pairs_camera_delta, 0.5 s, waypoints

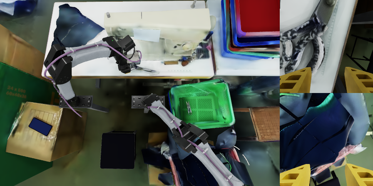R 383 449 650, 22 45 87, -29 88 -38, 37. L -77 -159 865, 24 28 93, 19 92 -33, 37. Camera 873, -2 -20 -98

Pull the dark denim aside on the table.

R: position x=-8 y=-79 z=-34 rotation rx=+3.0 ry=-0.5 rz=-0.3 grip=+1 | L: position x=-48 y=-1 z=-29 rotation rx=-1.7 ry=-5.4 rz=-17.6 grip=-1
